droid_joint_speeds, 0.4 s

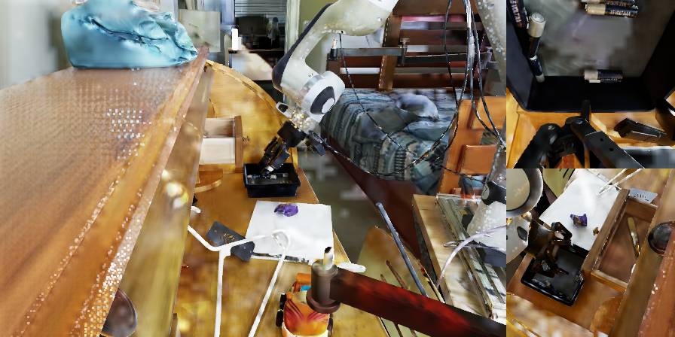R joints -26 29 5 -121 90 157 -126, 595 -197 77, 58 23 -79, -36 93 1, 61. Camera 375 808 512, 22 -89 -39, -97 -24 0

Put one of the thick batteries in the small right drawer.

[0.02, 0.09, -0.02, 0.07, -0.05, 0.01, 0.05, 0.27]
